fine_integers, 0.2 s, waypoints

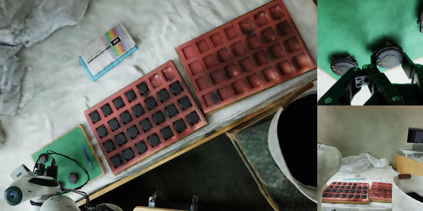R 790 -212 40, 33 -2 -95, 4 100 -1, 45. Camera -6 -457 1137, 20 -8 -98, -98 -2 -20
79044,-21172,3977,480,28082,-183,4547

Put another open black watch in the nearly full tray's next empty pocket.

77368,-22223,8401,679,28111,-181,489
